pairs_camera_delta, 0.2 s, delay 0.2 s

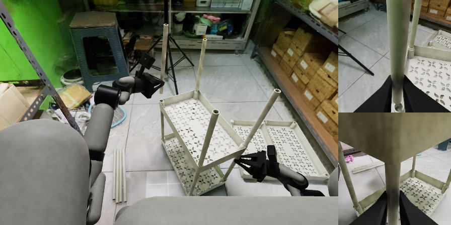R 262 180 640, -93 -21 30, 36 -67 65, 14. L -33 -118 663, 72 -18 67, 63 56 -53, 13. Base. Camera 808, 1 -70 -72

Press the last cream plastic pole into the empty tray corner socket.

R: rotation rx=+0.1 ry=+0.0 rz=+0.0 grip=-14 | L: position x=+6 y=+8 z=+7 rotation rx=+0.0 ry=-0.1 rz=+0.5 grip=-13 | base forward=+0 left=+0 turn_left=+0.0
